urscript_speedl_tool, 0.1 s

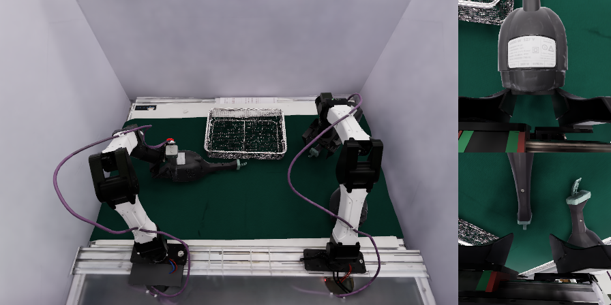R 331 888 571, 18 98 6, 73 -9 -67, 86. L -278 905 512, 67 74 7, 9 1 -100, 73. Camera 964, -3 84 54, 100 4 0

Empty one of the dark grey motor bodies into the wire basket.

speedl(in_tool([0.000, 0.000, 0.000, -0.03, 0.02, 0.02]), a=5) # right
rq_move(1) # right
speedl(in_tool([-0.047, -0.017, -0.038, 0.05, -0.01, -0.01]), a=5) # left
rq_move(160) # left
